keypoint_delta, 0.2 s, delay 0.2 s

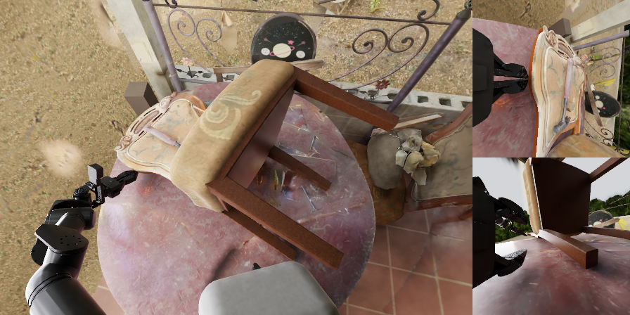R 11 888 27, -47 9 88, -3 99 -12, 67. L -526 903 420, 38 58 72, 88 -1 -47, 0. Camera 960, -6 88 47, 100 6 0

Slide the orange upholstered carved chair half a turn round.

R500500500500496501500504500 L506491513502494504502494504
